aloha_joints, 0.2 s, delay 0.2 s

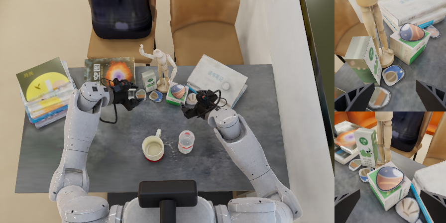R joints 95 56 -113 -108 28 43 9, 482 -92 146, 66 48 -58, 59 -81 0, 80. L joints 66 -63 -74 -80 8 29 -66, 518 128 133, 35 -64 -68, -89 -45 -3, 66. Camera 13 -9 1305, 34 1 -94, -1 -100 -2
[1.149, -1.095, -1.291, -1.403, 0.147, 0.498, -1.153, 0.73, 1.666, 0.973, -1.981, -1.879, 0.487, 0.742, 0.149, 0.89]

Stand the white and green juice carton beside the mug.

[1.051, -1.117, -1.270, -1.254, 0.148, 0.437, -1.179, 0.74, 1.679, 0.951, -2.004, -1.879, 0.523, 0.731, 0.121, 0.90]
